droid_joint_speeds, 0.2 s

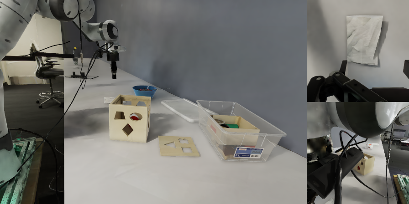R joints 27 32 23 -81 -20 102 66, 500 448 135, -1 -19 -98, 20 96 -19, 88. Camera 238 -632 345, 43 85 -30, 90 -44 6

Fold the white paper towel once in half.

[-0.02, 0.00, 0.03, -0.01, -0.01, 0.00, 0.01, 0.01]
